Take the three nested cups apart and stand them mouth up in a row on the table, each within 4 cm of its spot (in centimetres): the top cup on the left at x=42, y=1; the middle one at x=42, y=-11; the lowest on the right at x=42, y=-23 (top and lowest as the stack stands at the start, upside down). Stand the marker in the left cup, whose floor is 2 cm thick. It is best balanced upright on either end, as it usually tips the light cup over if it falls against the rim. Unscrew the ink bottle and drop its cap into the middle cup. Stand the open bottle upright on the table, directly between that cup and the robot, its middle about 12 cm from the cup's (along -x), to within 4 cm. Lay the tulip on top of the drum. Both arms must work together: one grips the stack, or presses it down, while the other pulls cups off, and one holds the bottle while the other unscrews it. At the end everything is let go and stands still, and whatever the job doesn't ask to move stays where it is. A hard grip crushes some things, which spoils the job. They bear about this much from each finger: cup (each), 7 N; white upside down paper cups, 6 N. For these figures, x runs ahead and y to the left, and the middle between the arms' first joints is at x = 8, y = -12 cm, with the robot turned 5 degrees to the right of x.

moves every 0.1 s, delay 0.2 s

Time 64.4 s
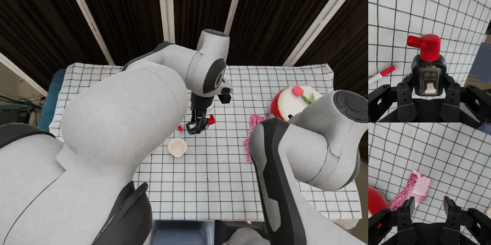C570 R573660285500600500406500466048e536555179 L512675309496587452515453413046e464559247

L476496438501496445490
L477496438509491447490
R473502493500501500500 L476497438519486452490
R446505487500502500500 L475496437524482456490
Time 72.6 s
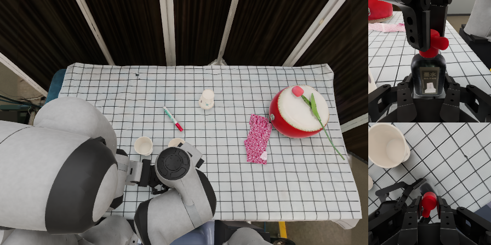C570 R496686266499600501583501444025e545550189 L496705266590543491490501400046e452560256

R502506498499430499490
R502506498500439499490
R502505498500448499490
R502502499500466499490
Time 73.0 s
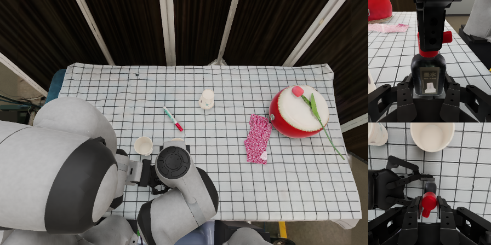C570 R496686266499600499598501521025e549549192 L496705266590543491490501401046e452560256

R501498499500481499490
R501489499500491499490 L499502502
R501480499500495499490 L499502501
R501477499500497499490 L499502502
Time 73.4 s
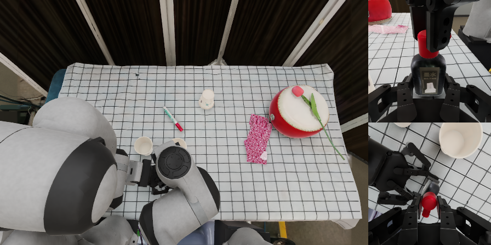C570 R496686266499600499589501546025e550549193 L497704266590542491489501401046e452560256

R501475500 L499502502
R501479500 L499502503
R501484500 L499502502
R502488499 L499502502
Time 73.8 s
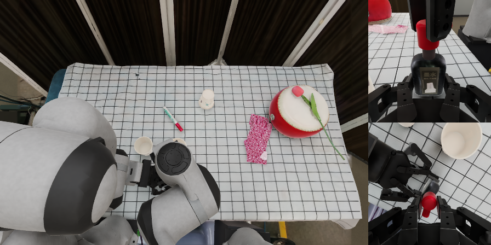C570 R496682266499600497588502548025e552549191 L496705265590542491489501401046e452560256

R502491499 L499502502
R502492499 L499502502
R502494498 L499502502
R501496497 L499502502
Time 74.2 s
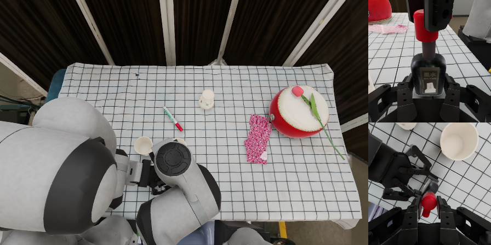C570 R496680267499600499588502548024e553549188 L496705265590542491489501401046e452560256

R501498497 L499501502
R501500498 L500501502
R501502499 L500501502
R502502500 L500501502
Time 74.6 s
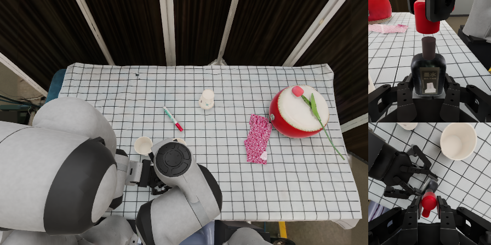C570 R496678266499600499587501549024e554549187 L496705265590543491489501401046e452560256

R501502500 L500501502
R501502500 L500501502
R501502500 L500501502
R501502500 L500501502
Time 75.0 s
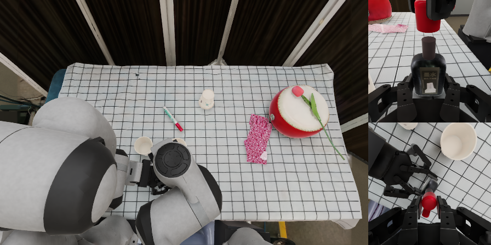C570 R496678266500600499587501549024e554550187 L496705266590543491489501401046e452560256

R501502500 L500501502
R501502500
hold
hold
